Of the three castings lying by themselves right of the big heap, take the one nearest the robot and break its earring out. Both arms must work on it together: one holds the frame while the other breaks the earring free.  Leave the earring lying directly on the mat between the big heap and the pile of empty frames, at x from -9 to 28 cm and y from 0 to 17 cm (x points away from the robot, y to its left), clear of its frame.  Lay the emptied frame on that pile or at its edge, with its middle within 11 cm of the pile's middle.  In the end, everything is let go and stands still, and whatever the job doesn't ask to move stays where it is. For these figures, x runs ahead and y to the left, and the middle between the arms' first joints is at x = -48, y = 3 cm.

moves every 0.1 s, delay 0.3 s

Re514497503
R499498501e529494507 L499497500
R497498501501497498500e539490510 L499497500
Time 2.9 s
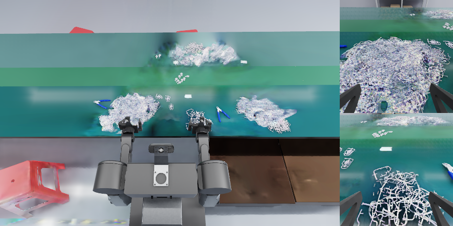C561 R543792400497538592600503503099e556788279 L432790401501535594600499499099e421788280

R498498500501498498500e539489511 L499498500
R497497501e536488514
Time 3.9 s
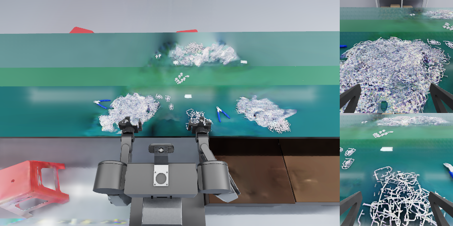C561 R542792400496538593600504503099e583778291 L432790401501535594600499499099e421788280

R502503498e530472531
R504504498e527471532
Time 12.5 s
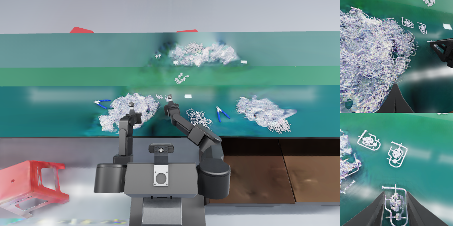C561 R493805432479571567596502529032e560759351 L448785406534572561594468485000e422786306

R501485495503481500490 L515504508490507496500
R500486493503481499490 L508504510489505496500
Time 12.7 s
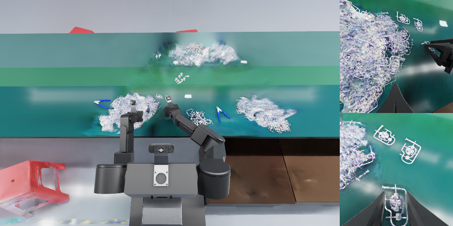C561 R492805429469572563591502542032e564757351 L453785407541574554590460485000e422785311

R502487494503482499490 L510505509488504495500e486487525
R502488493503481499490 L512504510489504495500e483485526
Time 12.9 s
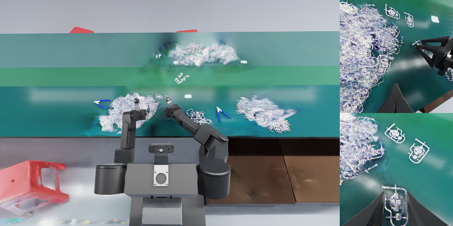C561 R490804427460571558584503554032e568755351 L458786408547576545588456482000e422783315

R503490494503481499490 L508508507489506498500
R505493496503483499490 L508508507488506496500
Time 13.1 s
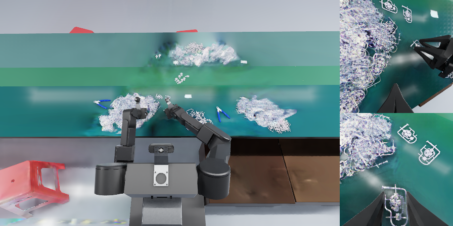C561 R489803424452571552576503565032e571753352 L461786409553576537584448485000e420781320

R508497498502484498490 L510508507488505495500e489485523
R509499497501483497490 L513508507489505494500e487483524
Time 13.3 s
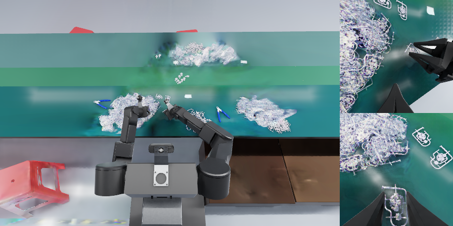C561 R486801420443569545564503576032e573751352 L463787410556578529583446485000e418779324

R509498498502484497490 L507511506489506498500
R509498499502484498490 L505511506488504497500
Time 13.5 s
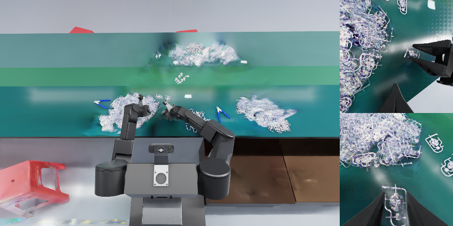C561 R485801418437569537553503584032e574748354 L467788410563575520578439487000e417777328

R509501498502483497490 L509509506488504495500e493482523
R509503499502484497490 L512509505488505495500e491480524
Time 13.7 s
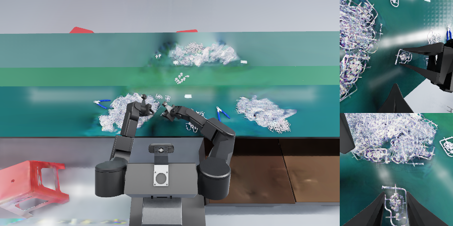C561 R483801415433568528542503591032e574745356 L469790411564576511576437487000e416774332

R505504500502486497490 L508514505491504500500
R501505500502488498490 L508515505495501501500
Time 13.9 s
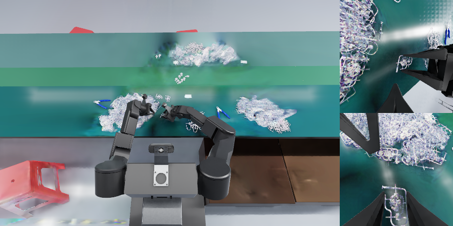C561 R483801412429568519528503596032e574743358 L473791411570571503571430490000e415771336

R497504499502490499490 L513513502496501500500
R499501503502495498490 L513506500e495489511
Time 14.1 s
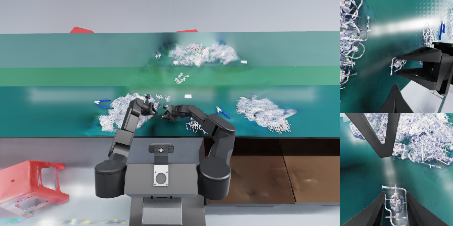C561 R485803411428569512519503598032e573740360 L475793412571570496570429492000e415769339

R502497506502499498490 L516502501e492487512
R501494506 L504505502502501504500
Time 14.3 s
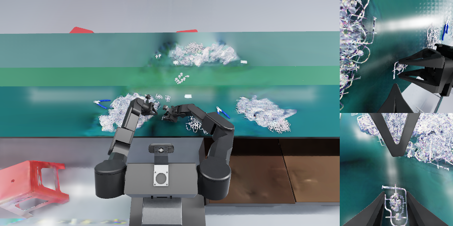C561 R484804409427568506511503599032e571740361 L475797412570571494571430495000e415768341

R501494505 L498505504
R501494505 L500504502e492491506
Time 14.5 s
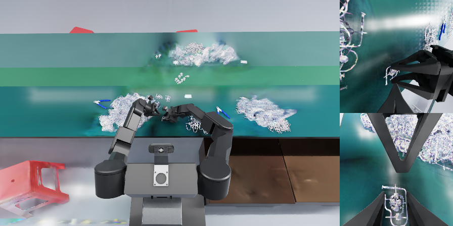C561 R484805409428569506510503599032e570739361 L482797411571569491569428494000e415767342

R500494505 L503504501e491489508
R500495504 L498507501500501504500
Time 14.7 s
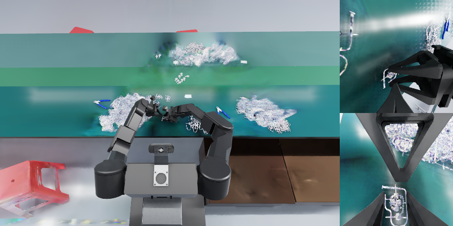C561 R484805409428569506510503599032e570739361 L482798412571570493570429493000e415765343

R500498502 L499504504
L500503503
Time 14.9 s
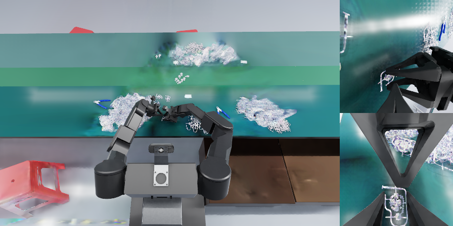C561 R484804410428569506510502599031e570739362 L484799411572569493569428494000e414765344

L501500502e495492506
L500499502e494492506
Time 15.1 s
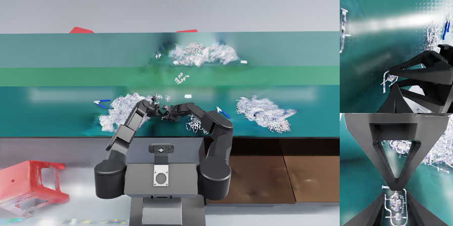C561 R484804411428569507510501599031e570738362 L483800411571570493570429494000e413764345

L494500504501501503500
L492499505
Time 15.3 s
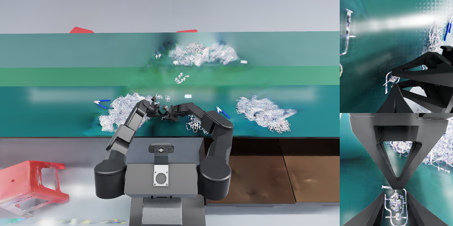C561 R485804410428569506510501599031e570738362 L485800411572569493569427495000e413763345

L492498505
L495499503
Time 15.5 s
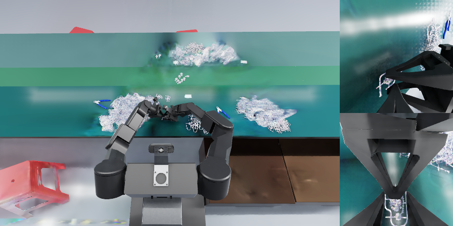C561 R485804411428569507510501599031e570738362 L486800410571570491569428494000e413762346

L497500502
hold
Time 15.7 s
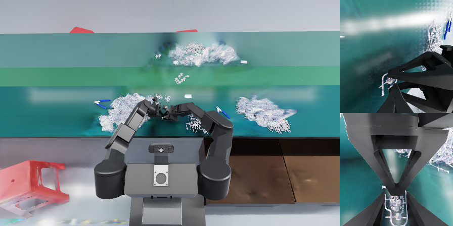C561 R485804411428569507510501599031e570738362 L485800411571570492570429494000e412762346

hold
hold
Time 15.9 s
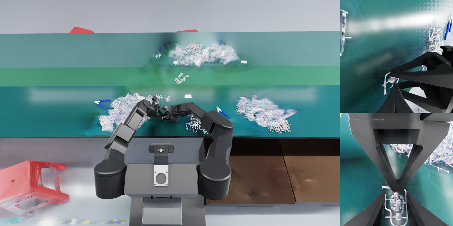C561 R485804411428569507510501599031e570738362 L484800412570571492570429494000e412762346

hold
L503502500
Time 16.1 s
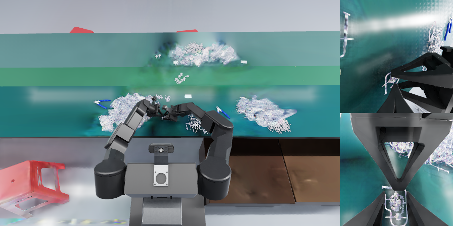C561 R485804411428569507510501599031e570738362 L484800412570571493571429494000e412762346

L506504499
L509505498
L513506497
R500498500 L512509495e501497503
R500496501 L513510493e500497503
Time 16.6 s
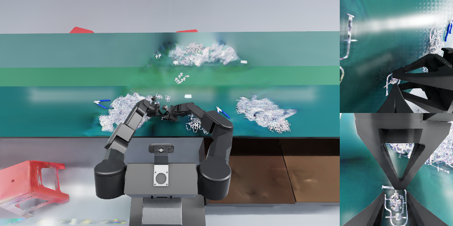C561 R484804411428569507510501600031e570738362 L483801412570571494571430495000e412762347

R500496501 L507508493
R500495501 L502507497
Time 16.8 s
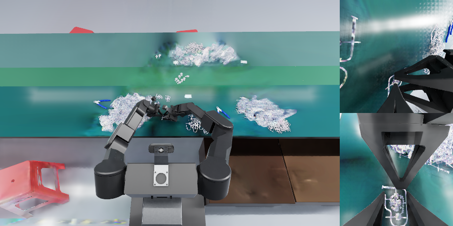C561 R484804411428569507510501600031e570738362 L485802412571570494570429495000e412761347

R499495501 L501508497
R499494501 L501509496
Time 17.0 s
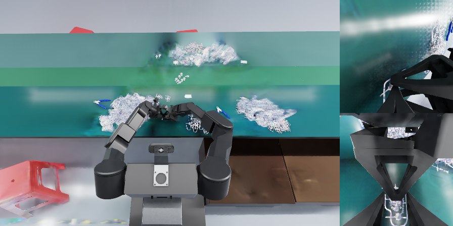C561 R485803411429570507510500600031e570738362 L487804411570571492570429494000e412761347

R499493501 L501511495
R499492501 L502514493e498500499
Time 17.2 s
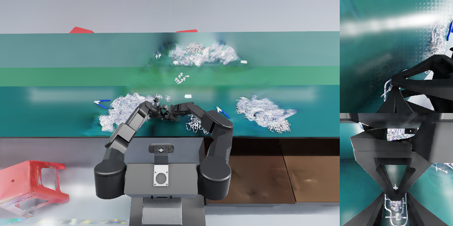C561 R485803411429570507510500600031e570738362 L487804411571570493570429493000e413761348

R499491502 L502516492e498500499
R498491501 L499515492
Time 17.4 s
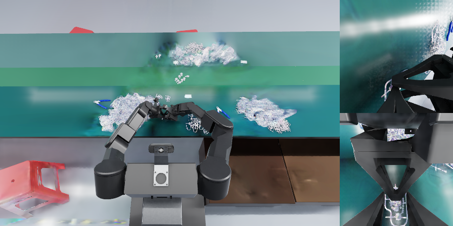C561 R485803411430571507510500599031e570737362 L487804411571570494570429492000e412761348

R497489504 L499512494
R497489503500500503490 L498511494
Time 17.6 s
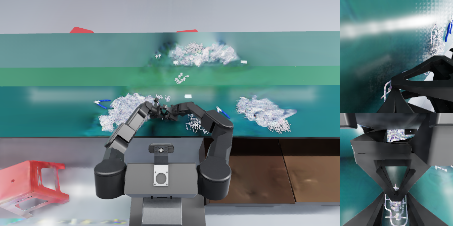C561 R485804411431572506509501600031e570737362 L488805411572569494569428492000e412760348

R497489504501500503490 L498511494
R497489504501500503490 L499511494
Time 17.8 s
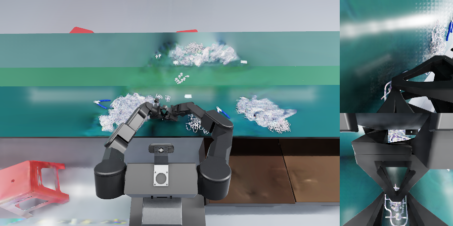C561 R485804411431572506509501600031e570737362 L488805411572569494569428492000e412760348

R497489504 L498511494
R497490504 L498511494
R497490503 L498511494
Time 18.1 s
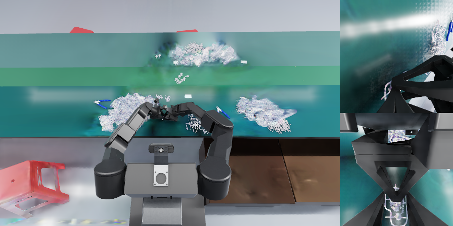C561 R485804411430572506509501600031e570737363 L488805411572570494569428492000e412760348

R498492503 L499512493
R500497500 L499511493
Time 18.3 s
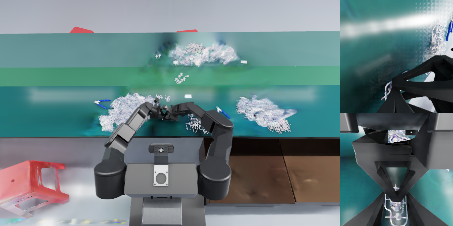C561 R485804411430571506509501600031e570737363 L488805411572570494569428492000e412760348

R500498500 L499512493
R500500499 L495498498
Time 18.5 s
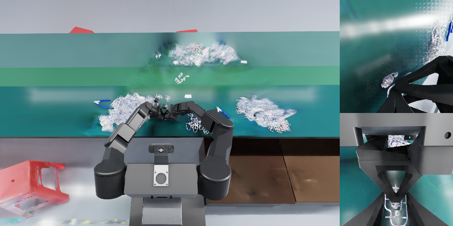C561 R485802411429570506509501600031e570737363 L488805411571570494569428492000e412760348

R499503498 L491485503
R500506497 L490476508
